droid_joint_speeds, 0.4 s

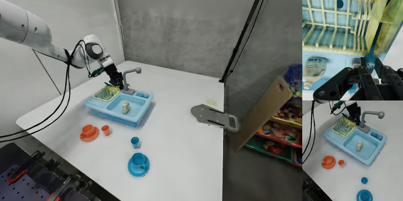R joints 35 69 -33 -65 8 125 97, 749 98 127, 7 -41 -91, 98 18 0, 23. Camera 212 -390 564, 70 34 -63, 43 -90 0

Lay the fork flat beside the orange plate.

[0.03, -0.10, -0.03, -0.03, 0.00, -0.06, -0.03, 1.00]
